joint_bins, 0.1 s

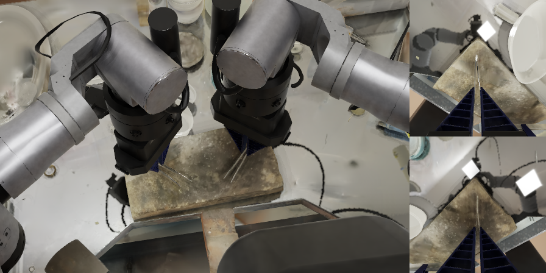R joints -89 -33 64 -66 -85 91 1, 436 -59 55, 0 0 -100, -62 -79 0, 8. L joints -85 40 -61 -75 84 93 -13, 431 84 57, 0 0 -100, 74 -67 0, 11. Camera 9 74 982, 44 -7 -89, -15 -99 0

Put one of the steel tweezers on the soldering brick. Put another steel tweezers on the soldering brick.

128 129 128 128 129 127 128 0 126 129 123 128 130 125 127 0
